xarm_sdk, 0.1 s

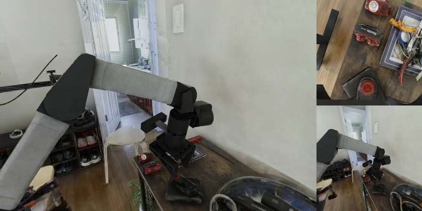R 446 -7 73, -4 30 -95, 94 35 7, 57. Camera 218 -370 438, 40 86 -33, 90 -44 -6
arm.set_servo_cartesian([446.1, -7.2, 72.5, 175.9, -17.4, 111.5])
arm.set_gripper_position(650)

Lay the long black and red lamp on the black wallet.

arm.set_servo_cartesian([433.8, -14.6, 150.2, 176.4, -17.5, 111.2])
arm.set_gripper_position(850)
